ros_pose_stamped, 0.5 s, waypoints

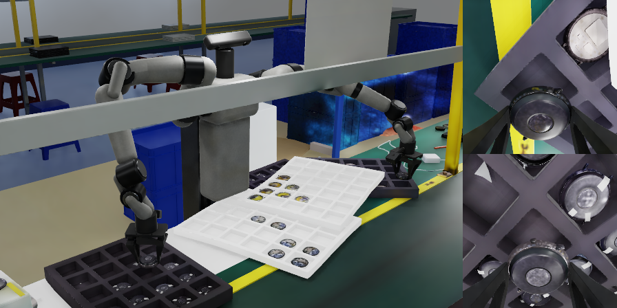R 231 -462 82, 0 0 -100, 73 69 0, 53. L 376 592 76, -2 0 -100, -100 2 2, 52. Base. Camera 1287 -1142 833, -69 64 -34, 68 73 0
right_pose: {position: {x: 0.2314, y: -0.4624, z: 0.0822}, orientation: {x: -0.395, y: -0.919, z: -0.001, w: 0.001}}
right_gripper: {position: 0.0527}
left_pose: {position: {x: 0.3760, y: 0.5915, z: 0.0760}, orientation: {x: 0.701, y: -0.713, z: -0.007, w: 0.005}}
left_gripper: {position: 0.0522}
base: {forward: 0.0000, left: 0.0000, turn_left: 0.000}

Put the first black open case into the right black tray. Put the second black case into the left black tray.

right_pose: {position: {x: 0.2287, y: -0.4628, z: 0.0805}, orientation: {x: -0.394, y: -0.919, z: 0.001, w: 0.002}}
right_gripper: {position: 0.0461}
left_pose: {position: {x: 0.3769, y: 0.5920, z: 0.0769}, orientation: {x: 0.701, y: -0.713, z: -0.005, w: 0.003}}
left_gripper: {position: 0.0456}
base: {forward: -0.0002, left: -0.0001, turn_left: 0.000}
